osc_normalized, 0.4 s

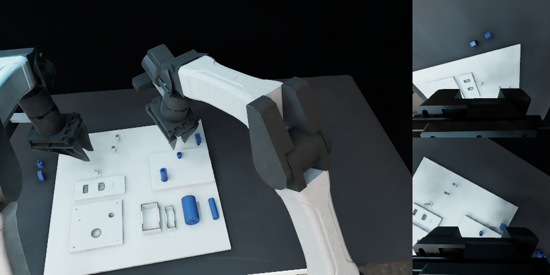R 412 -13 77, 31 17 -94, 49 -87 0, 30. L 398 195 96, -2 -10 -100, 98 -21 0, 27. Camera -115 0 707, 64 -10 -76, -15 -99 0

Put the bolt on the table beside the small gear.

[-0.002, 0.004, -0.113, -0.029, 0.035, 0.014, 0.19, 0.000, 0.000, 0.000, 0.000, 0.000, 0.000, 0.28]
